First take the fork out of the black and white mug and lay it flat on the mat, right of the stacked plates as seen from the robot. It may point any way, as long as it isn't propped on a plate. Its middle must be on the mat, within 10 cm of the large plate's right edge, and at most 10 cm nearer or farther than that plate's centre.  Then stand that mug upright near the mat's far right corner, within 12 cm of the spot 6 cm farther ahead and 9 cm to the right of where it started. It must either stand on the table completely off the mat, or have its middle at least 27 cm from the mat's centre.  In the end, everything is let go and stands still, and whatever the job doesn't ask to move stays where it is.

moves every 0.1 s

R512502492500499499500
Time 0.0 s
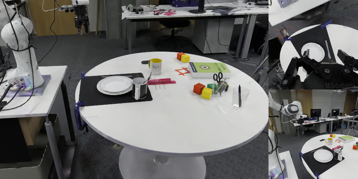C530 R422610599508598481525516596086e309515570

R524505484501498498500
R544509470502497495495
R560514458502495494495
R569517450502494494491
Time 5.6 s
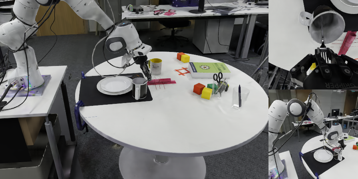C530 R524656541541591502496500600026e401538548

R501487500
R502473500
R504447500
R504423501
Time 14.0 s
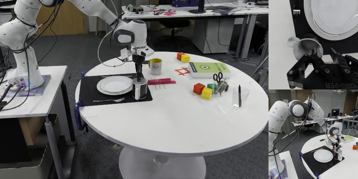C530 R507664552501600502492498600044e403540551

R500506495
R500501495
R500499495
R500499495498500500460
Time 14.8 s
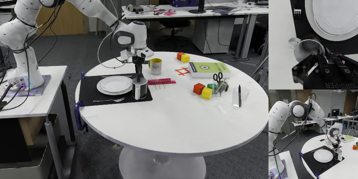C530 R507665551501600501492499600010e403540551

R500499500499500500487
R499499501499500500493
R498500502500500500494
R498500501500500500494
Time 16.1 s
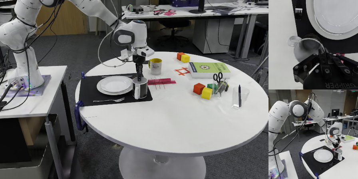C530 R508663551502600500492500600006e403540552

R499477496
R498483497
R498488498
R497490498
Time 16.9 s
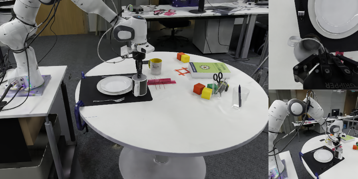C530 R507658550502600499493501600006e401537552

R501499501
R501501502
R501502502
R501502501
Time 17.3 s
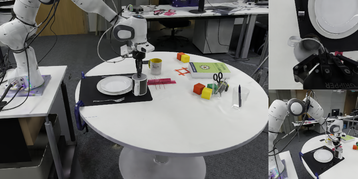C530 R507657550502600500492500600006e401537552

R501502501
R501502500
R501502500
R509502486
R517502472
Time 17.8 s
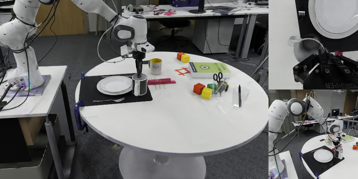C530 R508657549501600500491500600006e401538551

R528501454
R538501441
R541503439
R542505441
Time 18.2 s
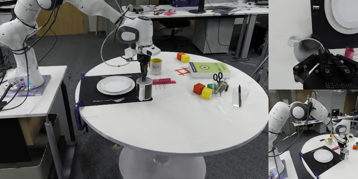C530 R514655535501600501492499600006e404542546

R538513453
R534520462
R526527478
R519531489
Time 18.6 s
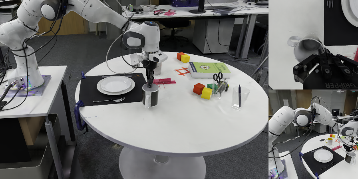C530 R522659521501600502492499600006e409554541

R513527496
R510521498
R509512499
R509506499
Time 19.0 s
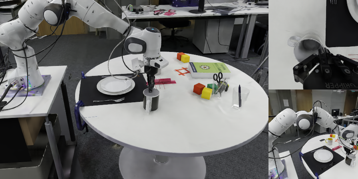C530 R523665521501600503492498600006e412558540

R509504499498500499530
R507504499498500499530
R507505500498500499528
R505507500498500500520
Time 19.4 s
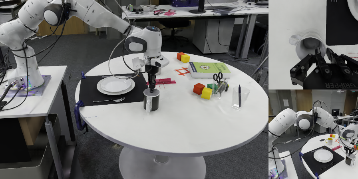C530 R524664520502600502492498600025e412559540

R503492500498500500510
R501476500
R496448499499500501525
R489425498499500501526
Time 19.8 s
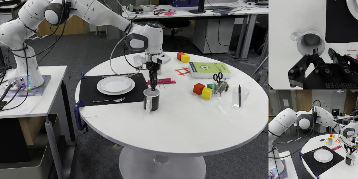C530 R526658520503600501491499600042e411557541

R482417498499500501540
R478419500500500501539
R478446501500500502531
R479474501501500502522
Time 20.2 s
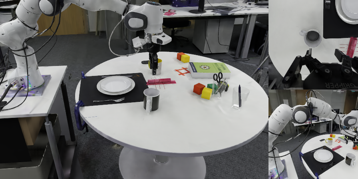C530 R525636520503600500492501600073e407548543

R482495501501500502513
R484506501
R486506500
R488503500
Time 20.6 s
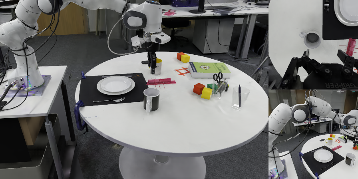C530 R523635520502600500492500600086e406546543

R491500500
R493499501
R496499502
R498500503
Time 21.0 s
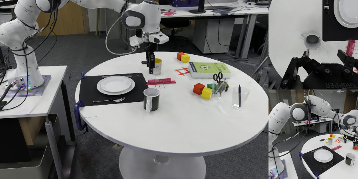C530 R521634520501600500492500600086e404544543

R500501502
hold
R502501500
R502501499
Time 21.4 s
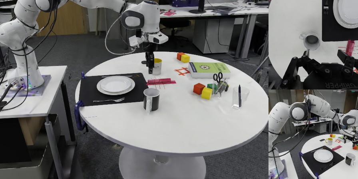C530 R520634520502600500491500600086e404544543

R502500499
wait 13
R501502500
R501502500
hold
hold
hold
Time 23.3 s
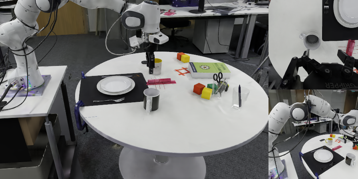C530 R521635520502600501492500600086e404544543

hold
hold
hold
hold
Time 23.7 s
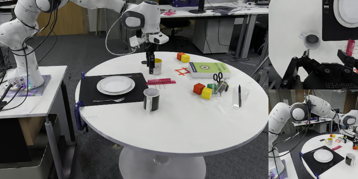C530 R521635520502600501492500600086e404544543

done
